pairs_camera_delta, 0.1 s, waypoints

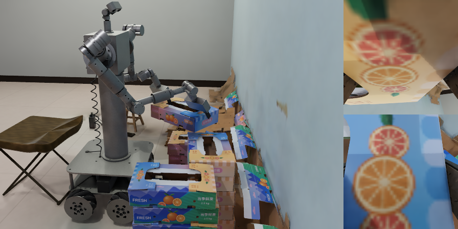R 211 2 1965, 43 58 69, 71 24 -66, 66. L -34 -81 2180, 35 69 64, -72 -24 65, 66. Camera 1261, 0 -94 -34

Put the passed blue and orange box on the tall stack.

R: position x=+0 y=+0 z=+0 rotation rx=-0.1 ry=+0.2 rz=+0.0 grip=-8 | L: position x=+0 y=+0 z=+1 rotation rx=+0.0 ry=+0.1 rz=+0.1 grip=+12
